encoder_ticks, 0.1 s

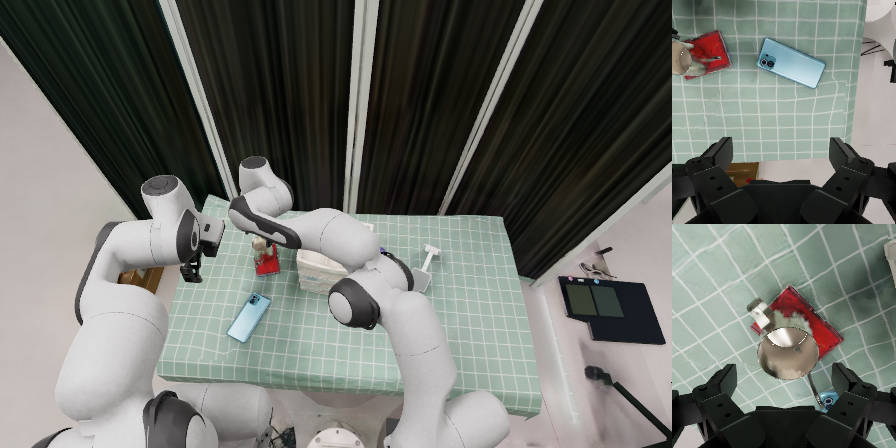R joints 27 60 27 -55 -15 107 31, 554 288 123, -15 8 -99, -48 -87 0, 85. L joints 6 -31 12 -147 8 114 58, 352 371 301, -2 1 -100, -100 0 2, 85. Camera -89 -6 1210, 56 3 -83, 8 -100 2
2354,2728,2358,1427,1880,3270,2403,85,2111,1690,2184,377,2134,3351,2704,85

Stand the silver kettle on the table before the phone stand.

2352,2730,2356,1414,1879,3283,2403,85,2111,1690,2184,377,2134,3351,2705,85
